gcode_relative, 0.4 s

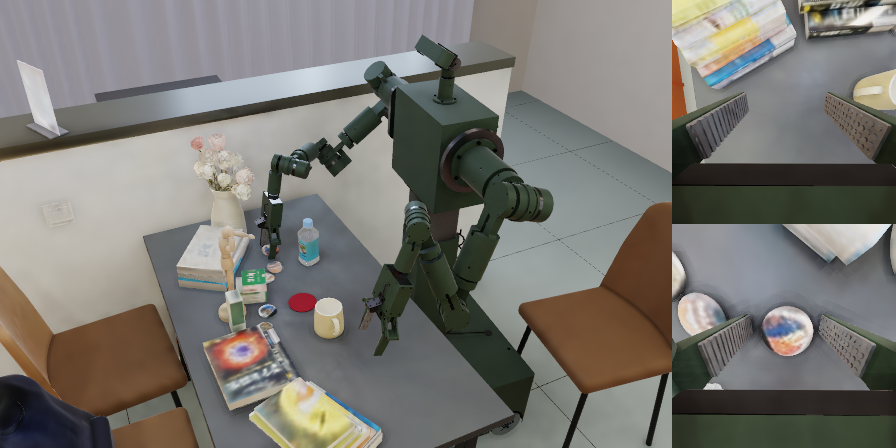R 502 -234 5, 16 2 -99, 7 -100 0, 78. L 400 431 156, 32 -1 -95, 1 -100 1, 85. Camera 872 1471 1302, -28 -78 -56, -94 34 0

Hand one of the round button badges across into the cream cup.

T1 G91 G1 X-1.2 Y0.5 Z1.7 A0.0 B0.0 C0.0 S77.6
